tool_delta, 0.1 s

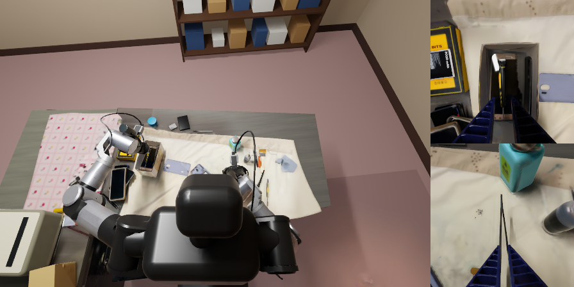R 96 1191 417, -7 74 67, 99 0 10, 12. L -384 1102 479, 5 95 31, 99 0 -16, 24. Camera 1243, 0 90 43, 100 0 0

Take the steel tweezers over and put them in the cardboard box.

R504496496500500500488 L500505498496501498499
